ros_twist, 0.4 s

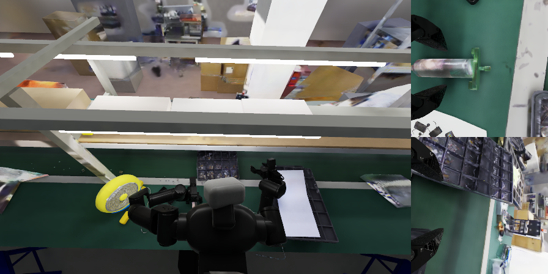R 483 -332 226, 78 22 -59, 27 -96 -1, 92. L 241 147 22, -1 0 -100, 11 -99 0, 70. Camera -111 77 1307, 62 -1 -78, 1 -100 2

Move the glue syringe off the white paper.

right_twist: {linear: {x: 0.000, y: 0.000, z: 0.000}, angular: {x: 0.00, y: 0.00, z: 0.00}}
right_gripper: {position: 0.092}
left_twist: {linear: {x: 0.001, y: 0.001, z: -0.001}, angular: {x: 0.00, y: 0.00, z: -0.01}}
left_gripper: {position: 0.029}
